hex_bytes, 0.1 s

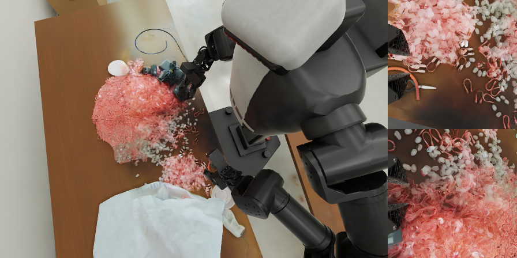R -58 851 428, -48 79 -39, -64 -1 77, 27. L 69 830 57, -32 90 29, 78 7 63, 24. Camera 943, 0 96 28, 100 0 0

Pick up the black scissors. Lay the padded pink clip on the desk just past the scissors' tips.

77A75B8197FD7D9819B7878A8A587F7827A5848BF4
